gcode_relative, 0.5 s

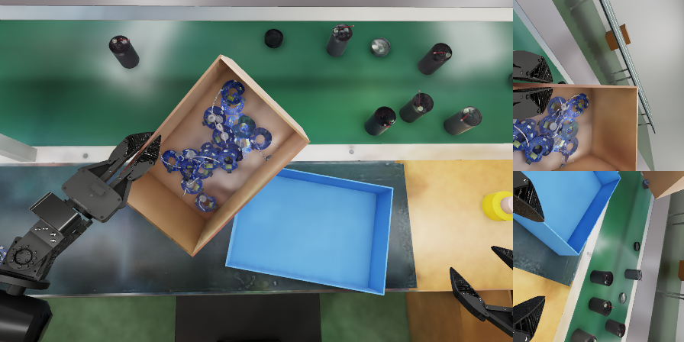R 271 -443 233, 75 31 -59, 40 -91 3, 92. L 486 163 334, 78 -57 -26, -62 -73 -29, 4. Camera 311 -6 865, 21 -2 -98, -1 -100 2

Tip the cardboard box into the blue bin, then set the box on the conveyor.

T2 G91 G1 X-31.7 Y-161.1 Z55.2 A17.4 B-20.2 C-26.3 S0.0
